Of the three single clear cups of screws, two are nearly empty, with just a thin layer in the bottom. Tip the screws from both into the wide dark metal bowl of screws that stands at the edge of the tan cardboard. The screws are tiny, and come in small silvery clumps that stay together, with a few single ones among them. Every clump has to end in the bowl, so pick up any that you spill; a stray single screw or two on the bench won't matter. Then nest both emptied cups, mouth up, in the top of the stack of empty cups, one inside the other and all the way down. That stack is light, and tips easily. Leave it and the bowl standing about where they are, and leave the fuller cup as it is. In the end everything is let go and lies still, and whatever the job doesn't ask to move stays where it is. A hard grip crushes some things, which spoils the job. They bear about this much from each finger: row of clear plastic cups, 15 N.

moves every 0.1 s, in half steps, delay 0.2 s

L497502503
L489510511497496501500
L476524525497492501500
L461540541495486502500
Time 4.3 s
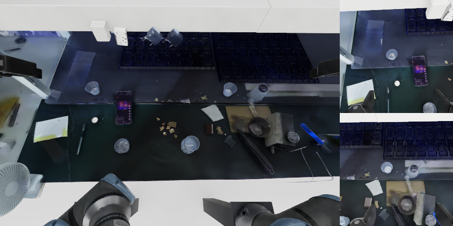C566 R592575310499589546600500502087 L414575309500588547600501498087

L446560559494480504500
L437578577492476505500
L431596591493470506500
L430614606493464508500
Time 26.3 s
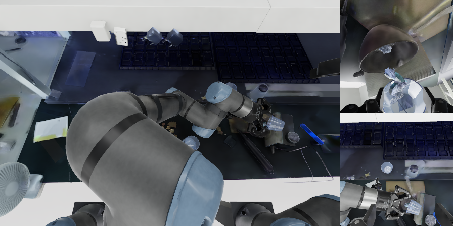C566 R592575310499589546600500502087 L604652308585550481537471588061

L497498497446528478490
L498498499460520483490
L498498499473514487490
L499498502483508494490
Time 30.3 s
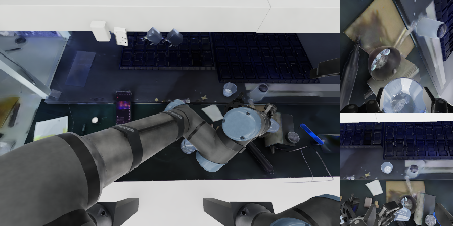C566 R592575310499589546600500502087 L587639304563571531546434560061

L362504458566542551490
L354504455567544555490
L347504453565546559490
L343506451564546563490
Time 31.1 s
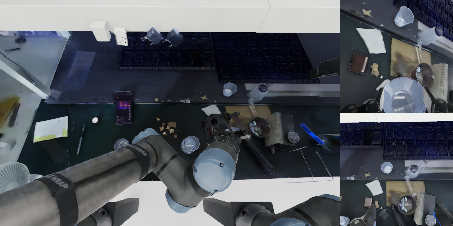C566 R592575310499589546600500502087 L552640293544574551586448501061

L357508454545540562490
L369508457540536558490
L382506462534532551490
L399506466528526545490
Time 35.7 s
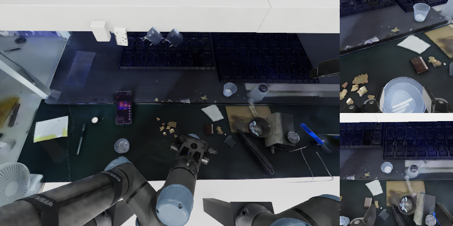C566 R592575310499589546600500502087 L522653291527571566593500462061

L500506500
L500504500
hold
hold
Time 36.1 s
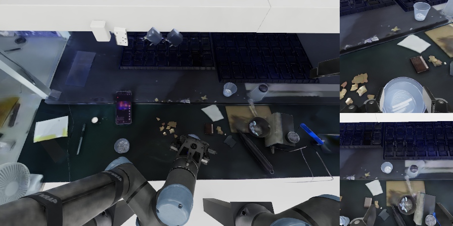C566 R592575310499589546600500502087 L522653291527571566593500462061

hold
L498502499498500499527
L498502499498500499527
L498502499500500500527
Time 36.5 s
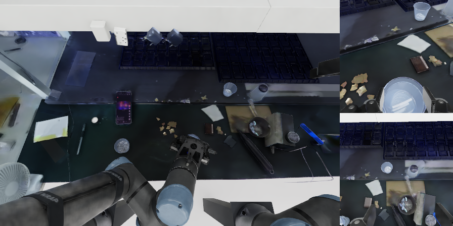C566 R592575310499589546600500502087 L522653291527571566593500462061

L500502500500500500527
L491474479500500500521
L482448457500498500506
L472422434
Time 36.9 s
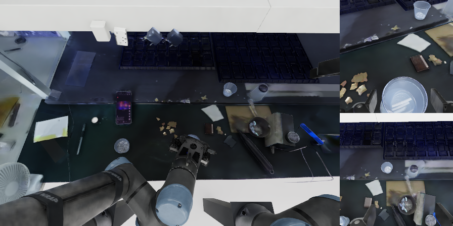C566 R592575310499589546600500502087 L522654291527571565593500462087

L467406419
L472424432
L480446452
L489468472
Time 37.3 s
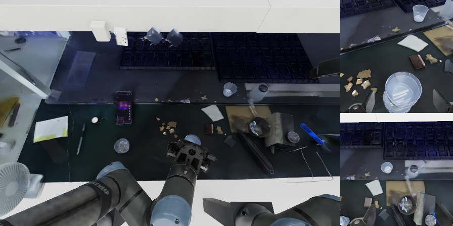C566 R592575310499589546600500502087 L519645283526571565593500463087

L495484485
L498492493
L499496497
hold
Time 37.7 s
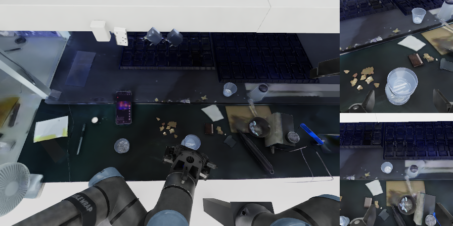C566 R592575310499589546600500502087 L518641280526571565593500463087

hold
hold
hold
hold
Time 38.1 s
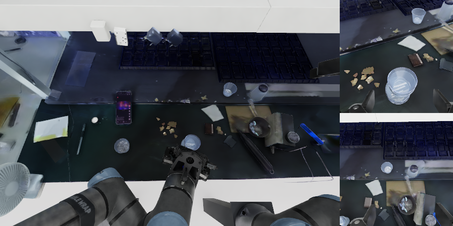C566 R592575310499589546600500502087 L517641279526571565593500463087

L508498507
L525494529
L553488559500498500500
L585482597500496500500
L614482633500494500500
L639486668500492500500
L658496697500490500500
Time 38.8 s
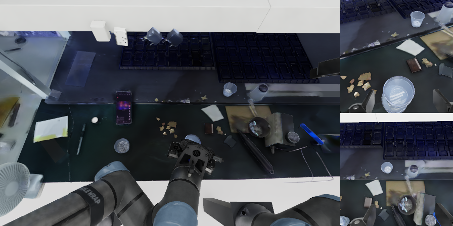C566 R592575310499589546600500502087 L523640285526571566593500463087

L626500659500492500500
L632512670500492500500
L635526680500492500500
L644542696500490500500
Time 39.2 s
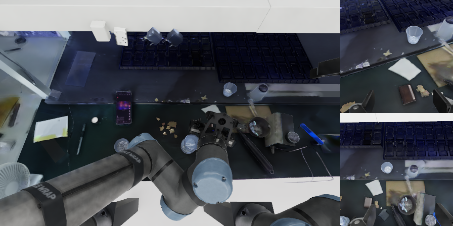C566 R592575310499589546600500502087 L542638308523571567594500467087

L643556704500490500500
L633566696500490500500
L615568676500492500500
L592564646500492500500
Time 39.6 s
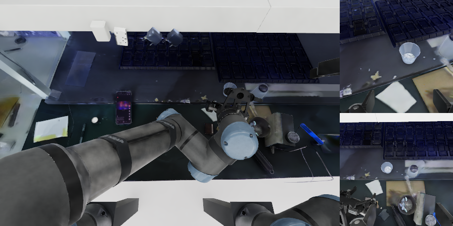C566 R592575310499589546600500502087 L559643331521571567596500470087

L566552608
L541534571
L523520541
L513510522
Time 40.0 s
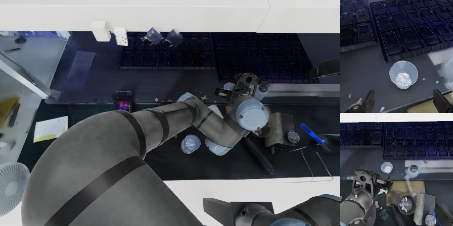C566 R592575310499589546600500502087 L569651347519571568596500473087

L507506511
L502502507
L500502504
hold
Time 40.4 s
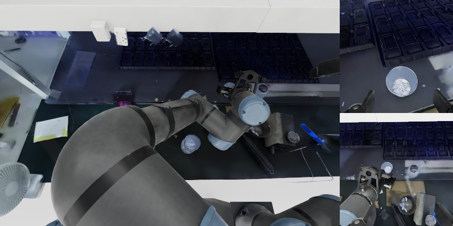C566 R592575310499589546600500502087 L571652350518571568596501473087

hold
hold
hold
hold
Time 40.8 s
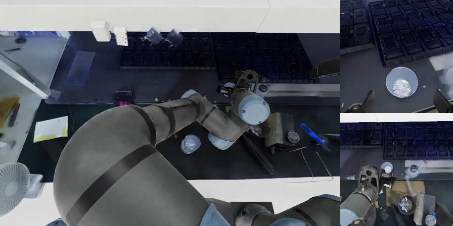C566 R592575310499589546600500502087 L571652351518571568597500474087

L506520519
L517560558
L520580576
L517570567
L512550547
L507528526
L503514514
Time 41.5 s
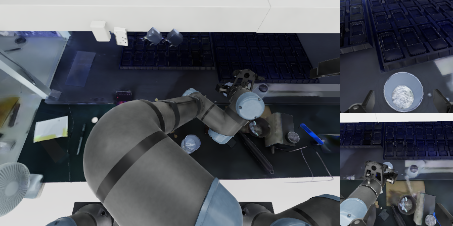C566 R592575310499589546600500502087 L573660358518571568597500474087

L502506507
hold
hold
hold
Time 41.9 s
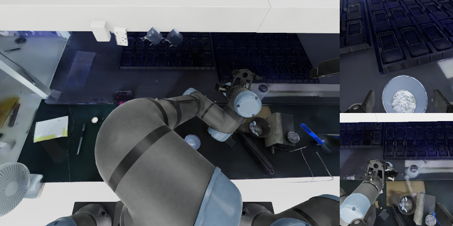C566 R592575310499589546600500502087 L573662360518571568597500474087

hold
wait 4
L501498498500500500460
L501498498500500500460
L501500498500500500460
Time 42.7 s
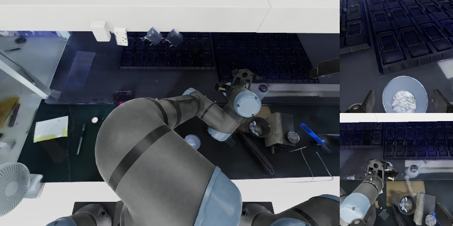C566 R592575310499589546600500502087 L573662360518571568596500474087

L503500499
L500500500500500500460
L500500500500500500470
L500498500500500500470
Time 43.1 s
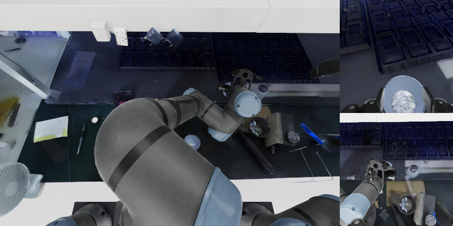C566 R592575310499589546600500502087 L573662360518571568596500474060

L500498500500500500470
L499464497
L496432494
L479410477
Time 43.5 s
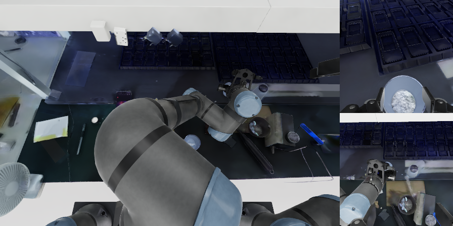C566 R592575310499589546600500502087 L573662360518571568596500474060

L463398462
L446400445
L435404435
L428408430
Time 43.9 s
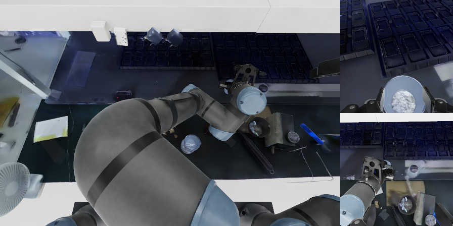C566 R592575310499589546600500502087 L571651357518571568596500474060

L423410426
L440432445
L458454463
L476476480
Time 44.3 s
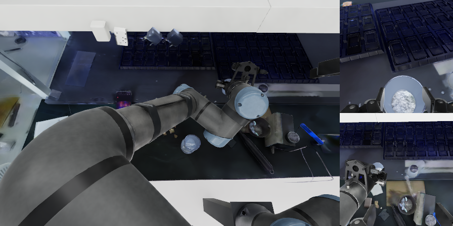C566 R592575310499589546600500502087 L562640348518571568596500474060

L486488491
L493496497
L496498499
hold
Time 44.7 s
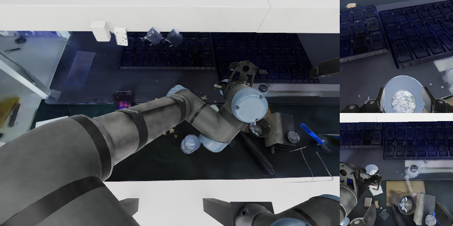C566 R592575310499589546600500502087 L559637346518571568596500474060

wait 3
L505502498500500496490
L519506490496498488490
L537512476492494476490
L561520459486488463490
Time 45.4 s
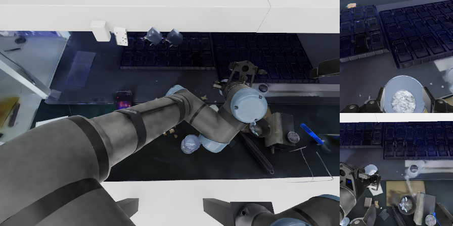C566 R592575310499589546600500502087 L559636345519571568596500474060

L583528440478484451490
L603534421471480440490
L617538407464478433490
L624538393457476428490
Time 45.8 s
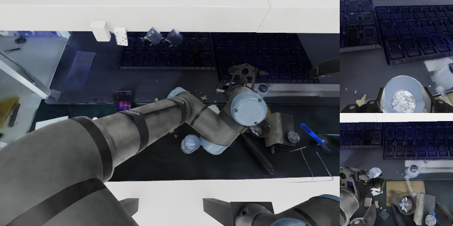C566 R592575310499589546600500502087 L567639340527571565596482479060

L628538384450474428490
L624536376446474428490
L618532376444474434490
L608528380445476441490
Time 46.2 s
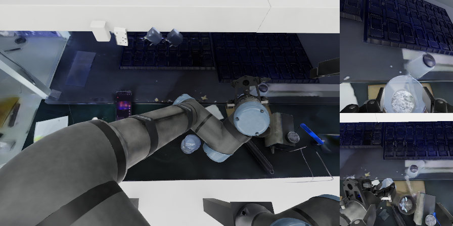C566 R592575310499589546600500502087 L582643328543571555587452495060

L593524390449480449490
L574520406455484460490
L555516429466488470490
L536510451479492481490
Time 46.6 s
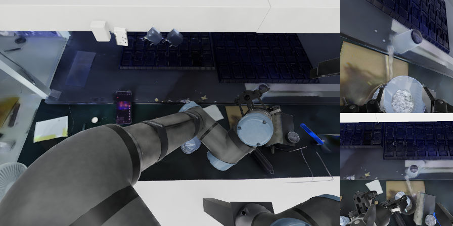C566 R592575310499589546600500502087 L594646314555570544572433516060

L521508472487496489490
L511506483493498495490
L505504491
L502504494
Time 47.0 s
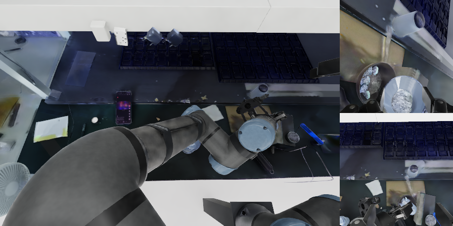C566 R592575310499589546600500502087 L598647309560570540566429524060

L501504496
L501504496
L501504498
hold
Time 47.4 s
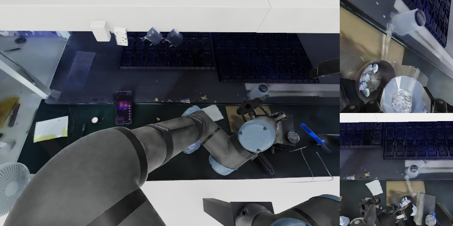C566 R592575310499589546600500502087 L598647308560570540566429525060

hold
hold
hold
hold
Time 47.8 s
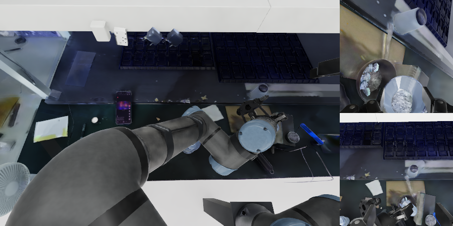C566 R592575310499589546600500502087 L598647308560570539566429525060

L504502501488496493490
L508504501475492486490
L512508502463488479490
L515508506455486477490
L517510506450486474490
L518510505447486476490
L518510505445488475490
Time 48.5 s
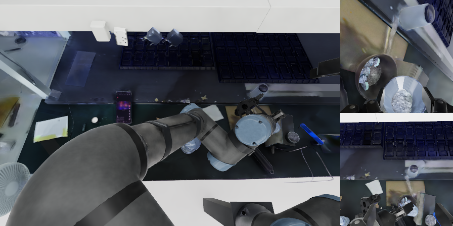C566 R592575310499589546600500502087 L600649308564570531559429539060

L518510505445490477490
L516508504443494476490
L513508505443494476490
L511506504443498476490
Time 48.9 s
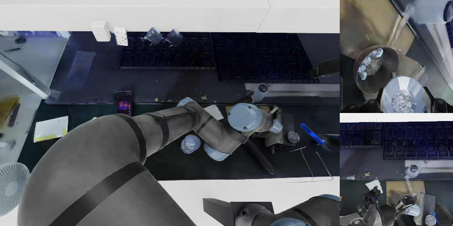C566 R592575310499589546600500502087 L602650308570569518550435557060

L509504504443498476490
L507502503442500478490
L506502502442502478490
L504500501442504478490
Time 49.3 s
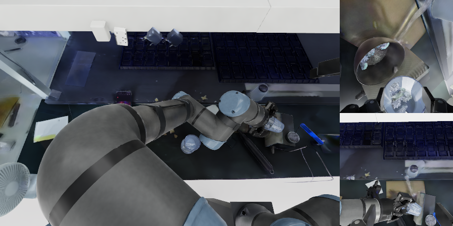C566 R592575310499589546600500502087 L603651308576565502543446572060

L502498501444506479490
L500498500444508479490
L500496500444510479490
L499496502444512479490
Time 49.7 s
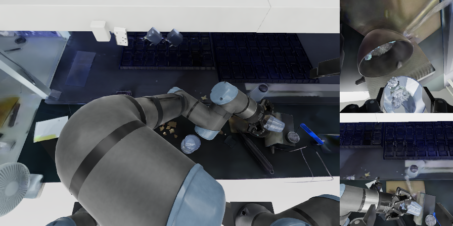C566 R592575310499589546600500502087 L604652308582556486541461583060

L499496502444514479490
L497496501444516479490
L497496501445518477490
L497496503460514483490
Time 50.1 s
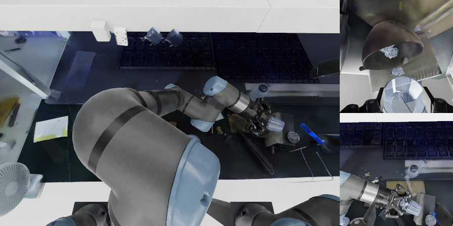C566 R592575310499589546600500502087 L604652307585544470543478588060

L499496504473510487490
L498496506484504492490
L500496504493502497490
L497490503507492503490
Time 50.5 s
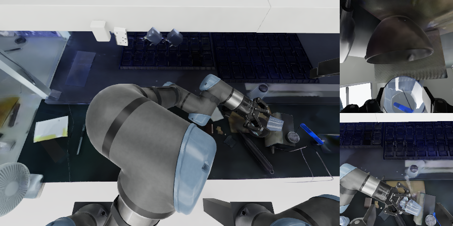C566 R592575310499589546600500502087 L604652307585532458547490588060

L493484502522484510490
L491478501533478515490
L488472498542474518490
L488468498545472522490
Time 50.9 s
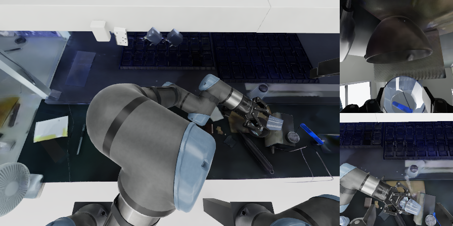C566 R592575310499589546600500502087 L603651308586535463544487589060

L485466499547472522490
L485466499549472523490
L484464498548474525490
L484464498548474525490
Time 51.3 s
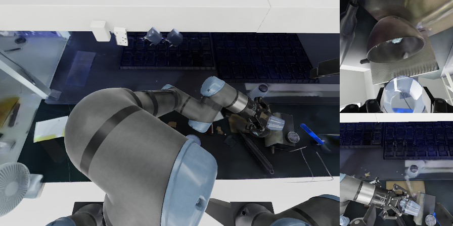C566 R592575310499589546600500502087 L602648307585548480536474590060

L484464498550476527490
L482462497550478527490
L482462497549480529490
L482462497549482529490
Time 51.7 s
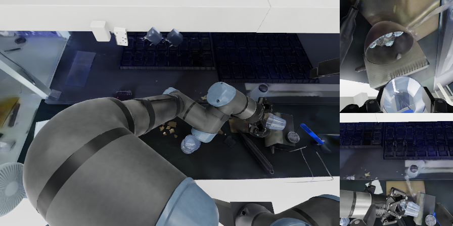C566 R592575310499589546600500502087 L600644307580560499531460586060

L482462497548482531490
L486470497538486525490
L488478498526490516490
L493484497516494508490
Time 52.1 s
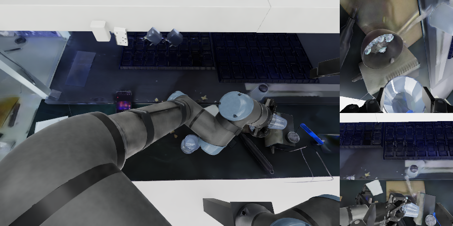C566 R592575310499589546600500502087 L598641307571568518530447579060

L496490499509498504490
L498492499
L500492500
L500494500
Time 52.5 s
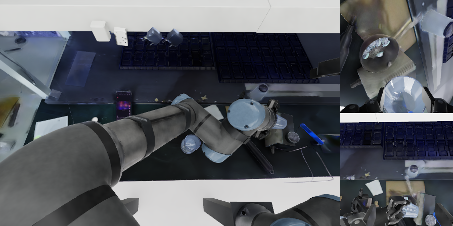C566 R592575310499589546600500502087 L597639307568569524531444577060

L500496500
hold
hold
hold
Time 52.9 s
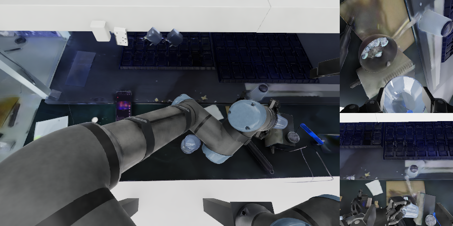C566 R592575310499589546600500502087 L597639307568569524531443576060

hold
L496502499
L488500498505502504490
L476500495512506507490
L460496491521512512490
L446496486532516518490
L428494481540522524490
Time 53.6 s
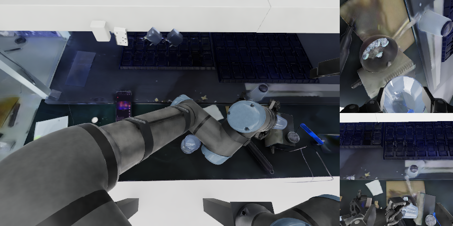C566 R592575310499589546600500502087 L596639306567569525533441574060

L413492476548526531490
L398492470555532536490
L384492467559536542490
L371494462564538546490
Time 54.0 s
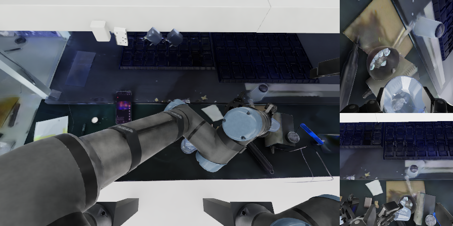C566 R592575310499589546600500502087 L588638304564571530544435562060

L359494459566542551490
L350496456567544555490
L344498454565546559490
L341500450564546563490
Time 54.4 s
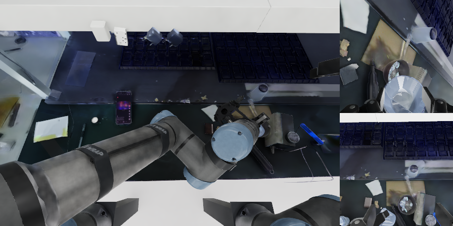C566 R592575310499589546600500502087 L571637299555573541567432531060

L338502449561546566490
L338502449558544567490
L342504449554544566490
L348504451551542564490
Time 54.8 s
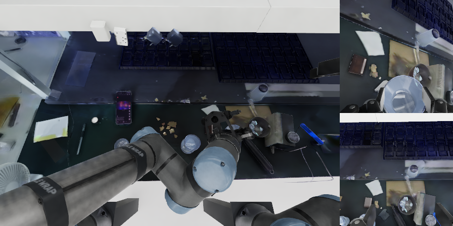C566 R592575310499589546600500502087 L552637293544574551586448500060

L355506453545538562490
L367506456540534558490
L382508462534530551490
L399506466528526545490
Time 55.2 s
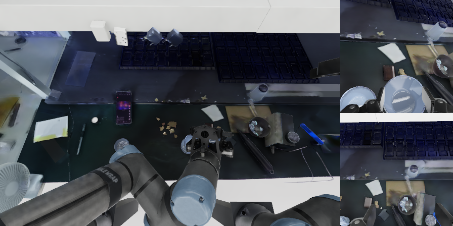C566 R592575310499589546600500502087 L534637287534573560594475477060

L418506473521520536490
L441504480515514527490
L462504488510510519490
L477502493505506510490
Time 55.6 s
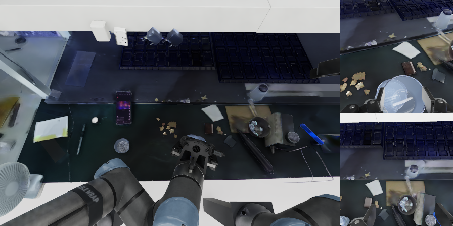C566 R592575310499589546600500502087 L522638283528571565594495465060

L489502496502502505490
L494500498
hold
hold
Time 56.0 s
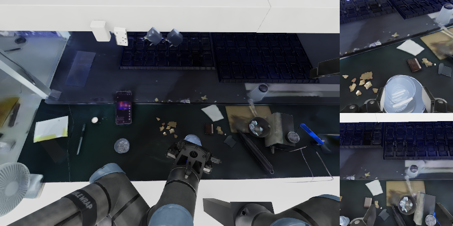C566 R592575310499589546600500502087 L520638282526571565593499463060

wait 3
L503504510
L508506518501500503490
L511508528
L514508535
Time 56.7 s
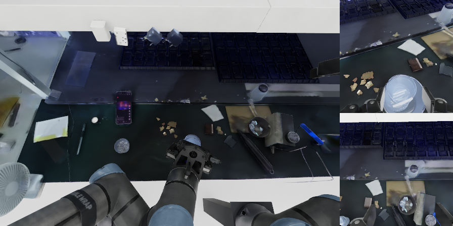C566 R592575310499589546600500502087 L519639283526571566593500464060

L514510537
L514510537
L512508530
L510512525
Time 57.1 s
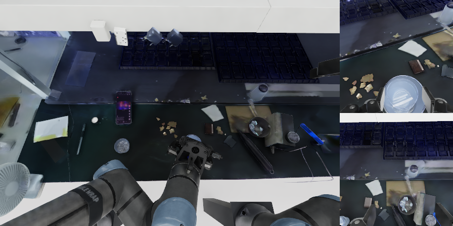C566 R592575310499589546600500502087 L521640286525571566593501464060

L509516523
L508516518
L505520515
L505520510
